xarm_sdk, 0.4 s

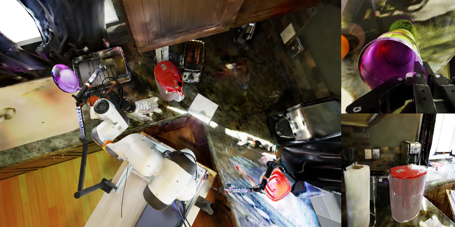R 72 441 140, 0 12 -99, -18 -98 -12, 6. Camera 37 39 1354, 18 10 -98, 50 -86 1
arm.set_servo_cartesian([71.5, 441.4, 139.5, -173.2, 1.1, -10.5])
arm.set_gripper_position(54)

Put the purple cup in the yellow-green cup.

arm.set_servo_cartesian([73.1, 442.4, 134.0, -172.6, 0.1, -10.7])
arm.set_gripper_position(1)
